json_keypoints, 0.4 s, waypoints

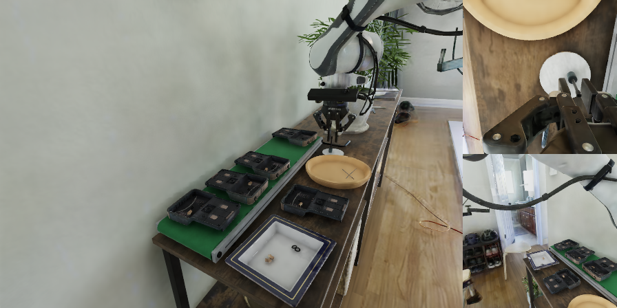R 574 -370 60, -3 1 -100, 100 1 -3, 20. Camera 380 463 390, 55 -73 -42, -82 -57 -7
{"arm": {"points": [578.3, -371.6, 180.3, 554.3, -370.5, 61.1, 594.5, -370.3, 59.8]}}

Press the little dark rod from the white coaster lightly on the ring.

{"arm": {"points": [579.1, -374.4, 177.2, 558.5, -374.4, 57.3, 598.5, -374.2, 57.1]}}
